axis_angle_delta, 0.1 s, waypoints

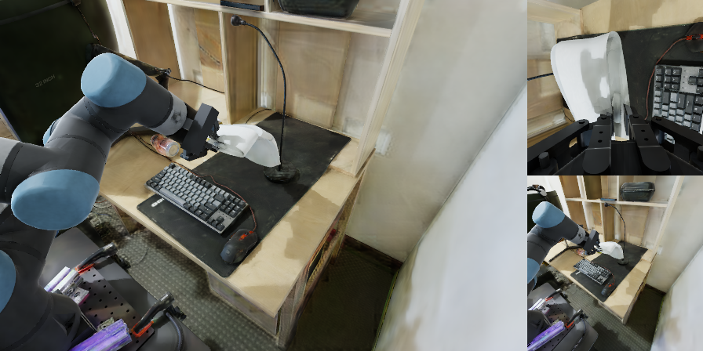R 472 -79 285, 66 1 -75, -75 -2 -66, 11. Camera 105 -479 649, 62 43 -66, 58 -81 1

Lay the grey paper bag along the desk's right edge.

position: 1.9 -10.9 -5.0; rotation: 0.16 -0.97 -0.16 3.8; gripper: 0.0
